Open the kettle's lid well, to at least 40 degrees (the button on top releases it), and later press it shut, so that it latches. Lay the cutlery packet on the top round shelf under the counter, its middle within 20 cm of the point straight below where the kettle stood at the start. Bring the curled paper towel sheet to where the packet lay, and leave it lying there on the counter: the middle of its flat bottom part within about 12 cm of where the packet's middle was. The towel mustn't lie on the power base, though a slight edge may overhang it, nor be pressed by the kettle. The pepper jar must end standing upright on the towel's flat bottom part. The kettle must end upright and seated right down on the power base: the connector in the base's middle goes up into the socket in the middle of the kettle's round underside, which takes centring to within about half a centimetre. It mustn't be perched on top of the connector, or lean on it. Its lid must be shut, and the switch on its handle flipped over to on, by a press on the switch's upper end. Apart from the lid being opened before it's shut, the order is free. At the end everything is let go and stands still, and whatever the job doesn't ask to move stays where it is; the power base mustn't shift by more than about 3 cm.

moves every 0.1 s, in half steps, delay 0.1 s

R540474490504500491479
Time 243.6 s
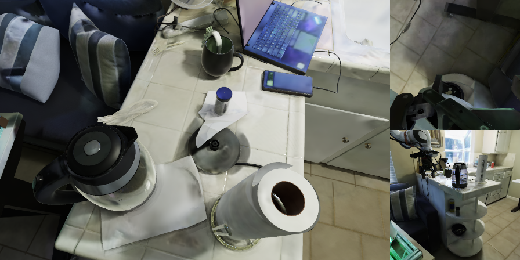C563 R383613301484596479470516594086e281513292

R582448479511502483479
R617422469515502474460
R637406460519500472470
R644404459519500472460
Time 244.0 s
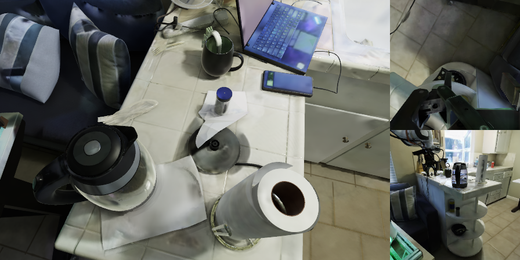C563 R392606299493598483473515595059e282513291

R646406462521500471468
R648410468521500471460
R648412468521500471467
R650414467521500471474
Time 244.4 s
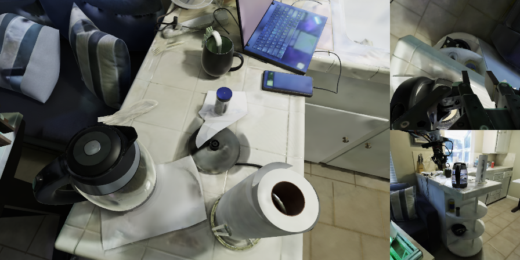C563 R412592293509599492476510596020e286513290

R654416465520498469484
R642430469517498473494
R628444472514498476500
R613454478514498479500
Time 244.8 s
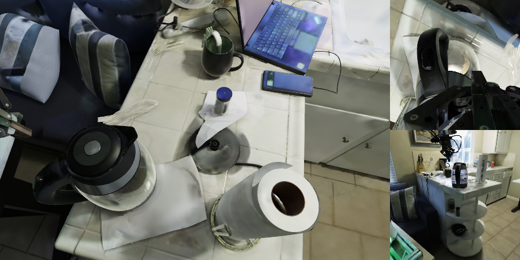C563 R431580288525597501477505597000e294513289

R591466483509498484500
R580472484508498485500
R571478484507498487500
R565480485507496487500
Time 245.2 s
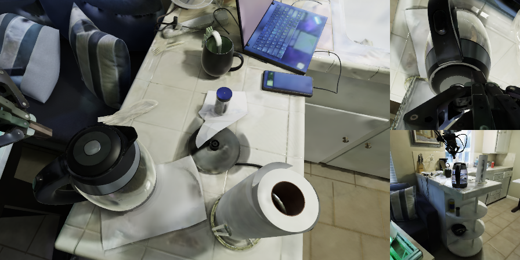C563 R443575286533594505478502598000e301514289

R559484487506496490500
R551486486506498490500
R544488490505498493500
R540490490503498494500
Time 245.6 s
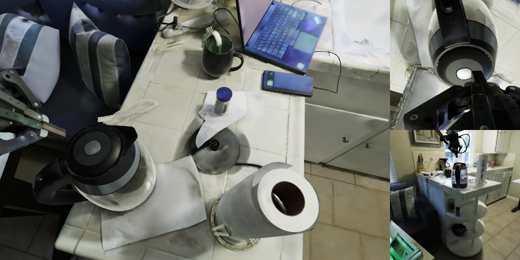C563 R449573285537593508478501598000e305514289

R536490492503498494500
R535490490503498494500
R534492491503496494500
R529492491503496494500
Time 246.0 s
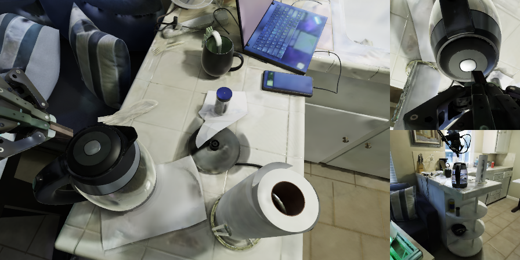C563 R452572284539592509478500598000e307515289

R525494491
R519496492
R515496494
R515496494
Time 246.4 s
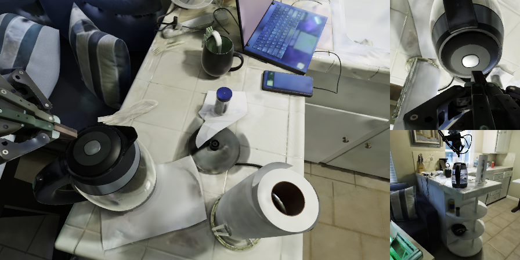C563 R454572284540591510478500598000e308515289

R513496495
R512498493
R509500495
R505500497
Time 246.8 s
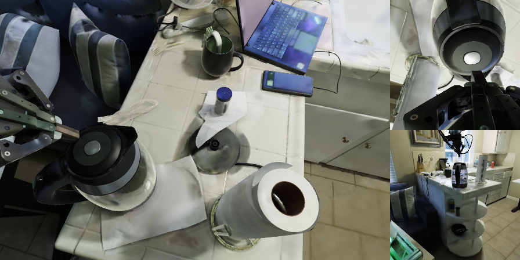C563 R455571283541591510477499597000e309515288

hold
hold
hold
hold
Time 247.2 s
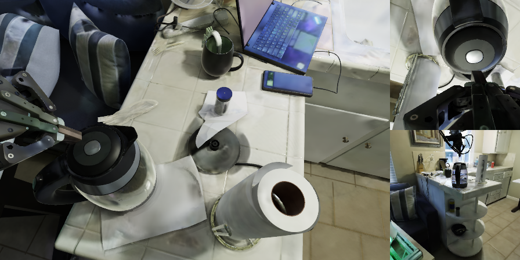C563 R456572283541590511477499597000e310515288

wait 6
R508524507
R517548511
R519562510
R517568511
R509564509
R504556507
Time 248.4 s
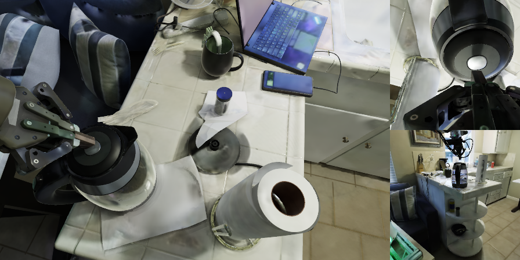C563 R459579283541591510477499597000e313516288

R499536507
R497520506
R489482506
R483450502
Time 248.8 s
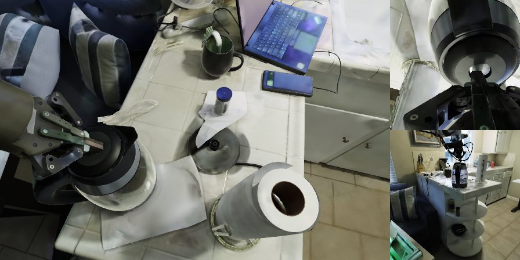C563 R460583283541590510477499597000e314516288

R454422486
R420404470
R425428470
R440456478
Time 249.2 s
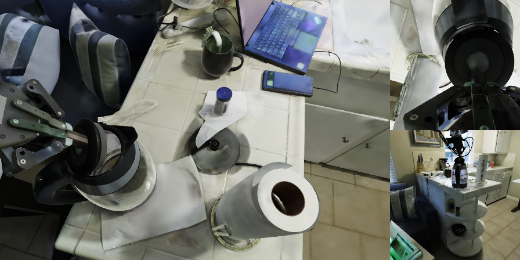C563 R456573281543590511477499597000e310515288

R461488491
R475512500498498505500
R480520502498500505500
R484514500
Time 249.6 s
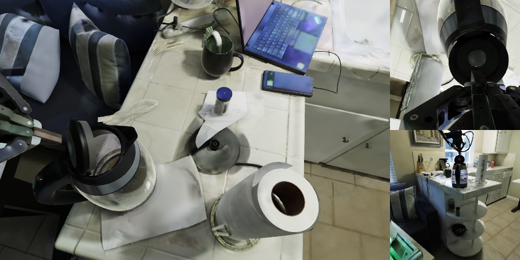C563 R452568280543590511477499597000e305514288

R488502499
R490494499
R493490499
R496492500
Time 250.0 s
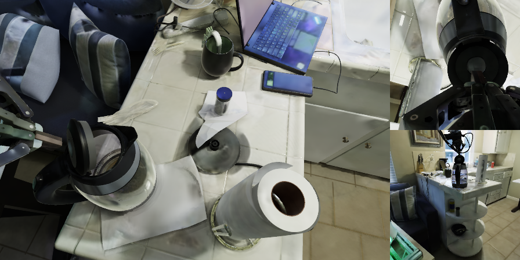C563 R451570280542590511477499597000e304514288

R497496499
hold
R502504499
R502504499
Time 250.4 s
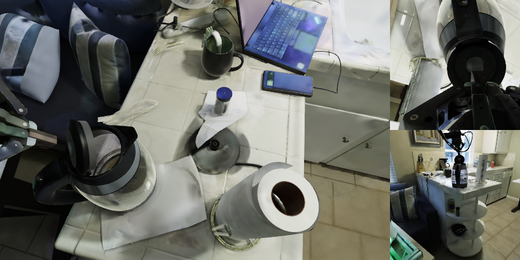C563 R450569280542590510476500597000e303514288

R504502500
R504500500
R504500500
R504500500
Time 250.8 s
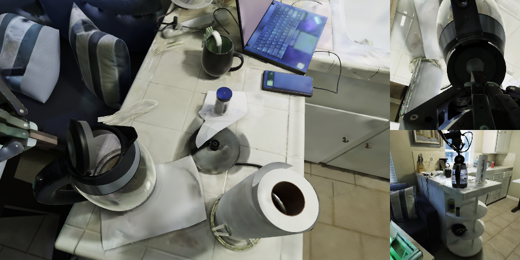C563 R449569280541590510477500597000e303514288

R504500500
R504500500
R529512512
R554524523
R555524522
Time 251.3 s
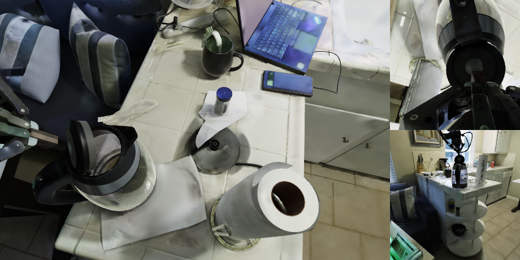C563 R450570280541591510477499597000e304514288

R572530527
R581534529
R575542525
R570550524
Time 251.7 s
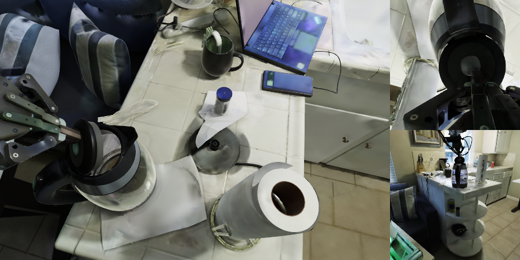C563 R456575284540591510477499597000e310515289

R557556517
R548558513
R537540510
R526524506
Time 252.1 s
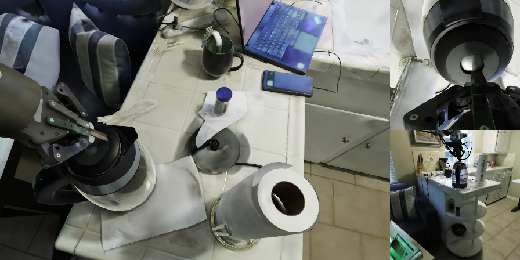C563 R462582286540591510477499597000e316517289

R515488503
R508464502
R505438502
R500420500
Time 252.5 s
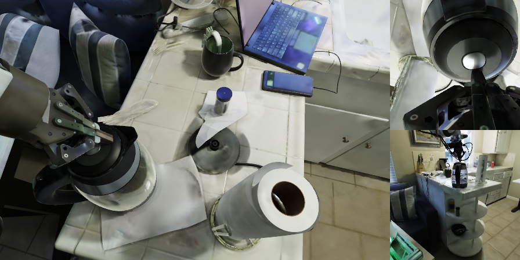C563 R464581287542590510477500597000e317517289

R497434499
R495456498
R496480497
R498494496
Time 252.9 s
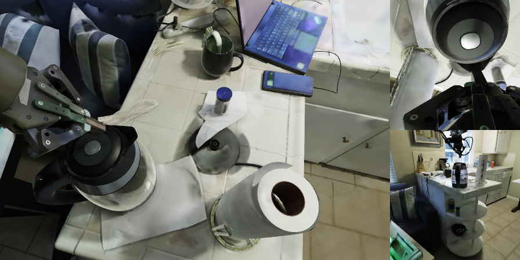C563 R463573287543590510477500597000e316517289

hold
hold
hold
hold
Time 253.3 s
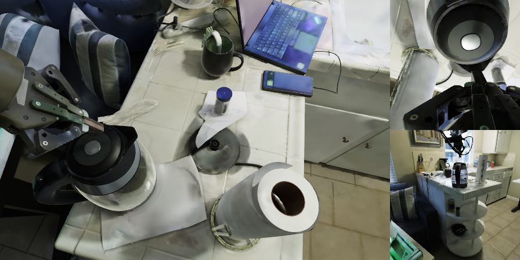C563 R463573286542590510478499597000e316517289

R504498503
R505500504
R505502504
R504504503
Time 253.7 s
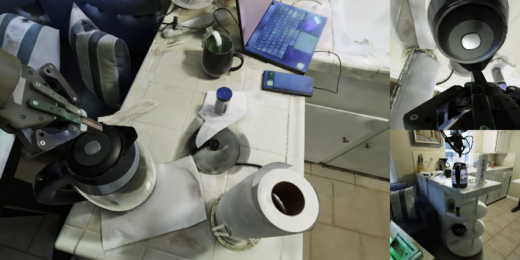C563 R463572286542590510477499597000e316517289

R503504501
hold
hold
hold
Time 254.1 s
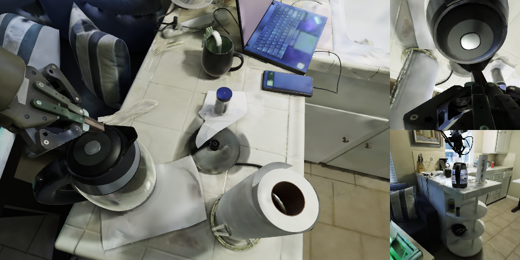C563 R463573287541590510477500597000e316517289

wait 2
R495502528498494496500
R490504558495490496500
R487506585493486492500
R484506577495490491500
R478514578497490490522
R470518575496490488522
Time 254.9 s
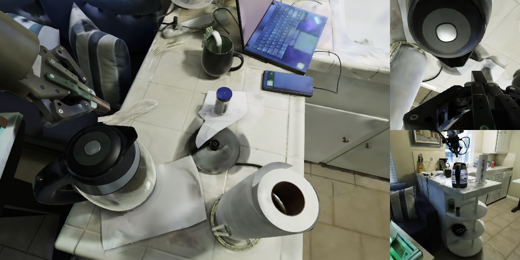C563 R464573297542590510471503596001e316517291

R465522583496488488520
R465520566497490490510
R463528566500490491524
R462536564500490491522
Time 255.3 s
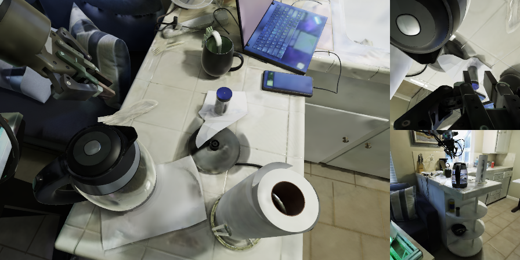C563 R462576309544589511465505594022e314516292

R460546569500488491522
R462540557501490493513
R461550550501490493527
R459558542503490494523
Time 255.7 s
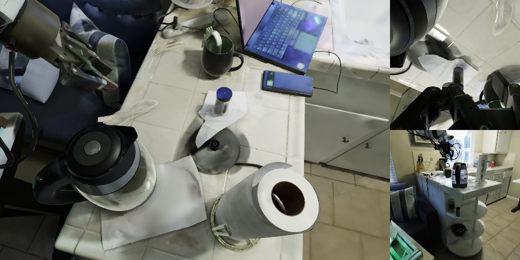C563 R459582319545588514460506591046e312516293

R457570543504488495521
R462558534504490495511
R462564530507490496506
R463570524507490496500
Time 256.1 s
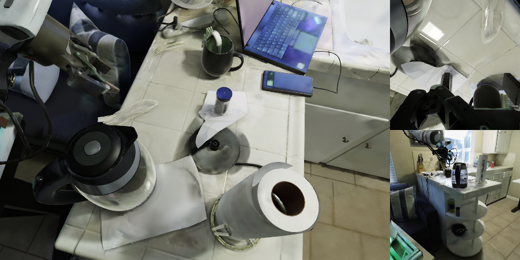C563 R456591325545588516456505590068e312516294

R463582524508488498500
R469568519505490497500
R473574517505492497500
R475578516505492497500
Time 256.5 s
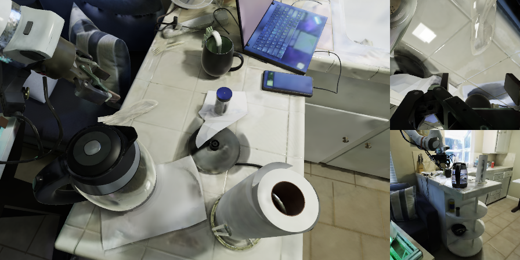C563 R452602329543588520453503588072e313516295

R475586516507492496500
R477574512505494497500
R480568509504496495500
R481556508504496495500
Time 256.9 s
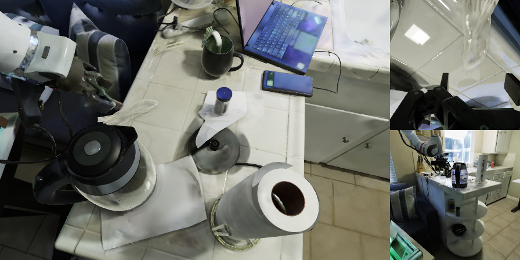C563 R450613331541588524450500587072e316517296

R481548508503496494500
R482540505502498495500
R485534501
R485528501
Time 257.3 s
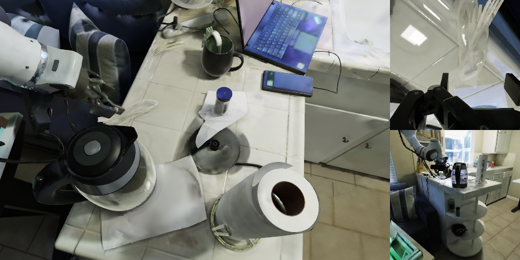C563 R449621333541588525449499586072e318518296

R487524500
R487522500502498495500
R488520499
R488520499
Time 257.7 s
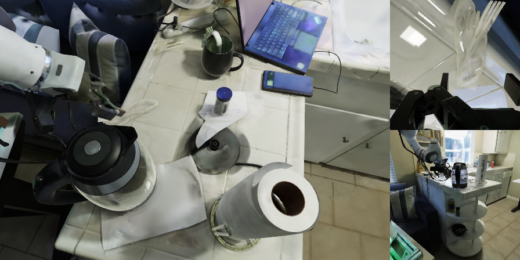C563 R448624334541588525449499586072e319519297

R489516497
R489512497
R491506496
R490504494
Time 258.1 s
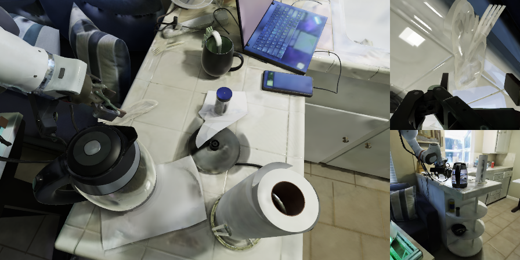C563 R448626334541588525449499586072e320519297

R490502494
R490502494
R490502494
R490498494
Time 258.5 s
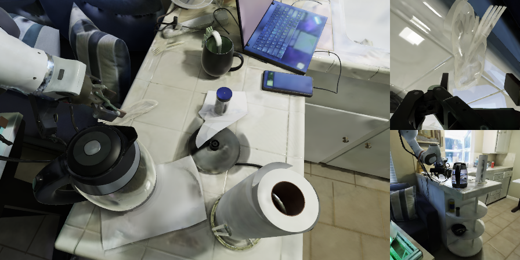C563 R447627334542587526448500586072e320519297

R493496495
R494492494
R495492496
R496494497
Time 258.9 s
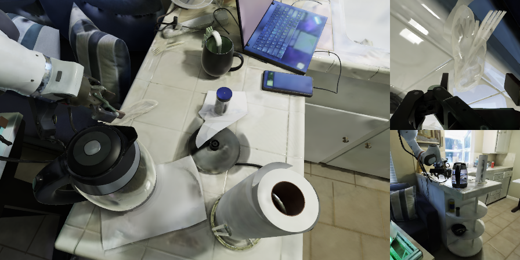C563 R447627334543586526448500586072e320519297

hold
hold
hold
hold
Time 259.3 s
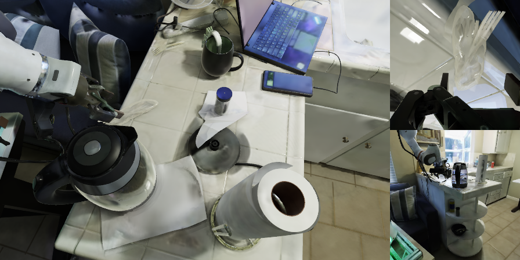C563 R446626333543586526448500586072e319519297

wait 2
R512522505
R523542508501498502500
R532558512
R542566514
R550560516
R551554518
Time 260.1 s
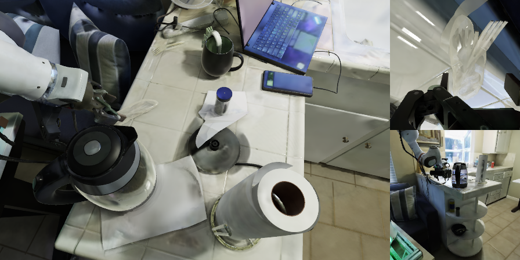C563 R447633334541587526448499585072e323520298

R544536515
R538520511
R532508508
R526502506
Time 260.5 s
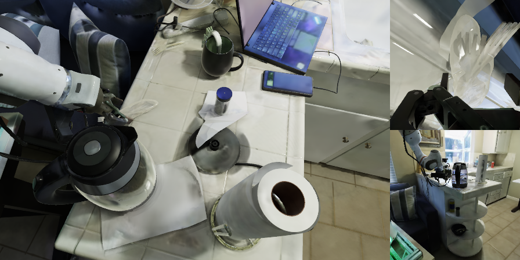C563 R449638335541587526448499585072e328523299

R523502506501498497460
R521504505501498497460
R520506503501500497460
R514506501501500497460
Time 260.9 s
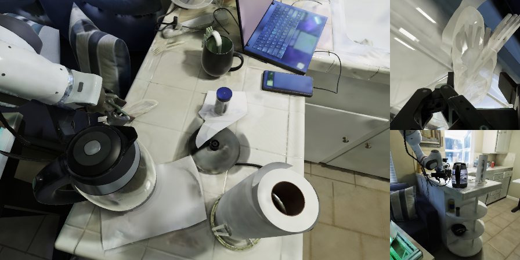C563 R451638336542587527447499585054e329523299

R508506502499500498460
R503504501500500500460
R498504501500500500460
R496504500498500501460
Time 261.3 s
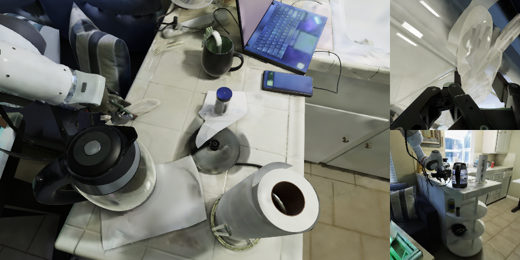C563 R453638336543586527447500585044e330524299

R496504500
R496504500
R496504500
R496504500
R480480497502502504490
R467458493505504504490
R440446485509506509490
R412436477514510513490
R393432469517512514490
R380438463517510516490
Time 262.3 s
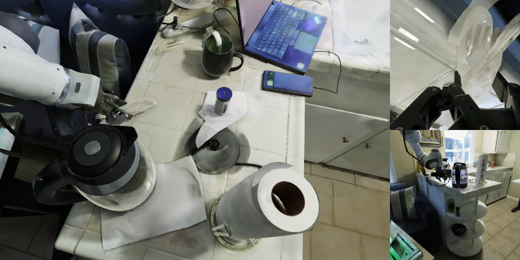C563 R449635335541587528450495586044e326522298

R373450459517508516490
R375460458517508514490
R394468464515506510490
R406474469512504509490
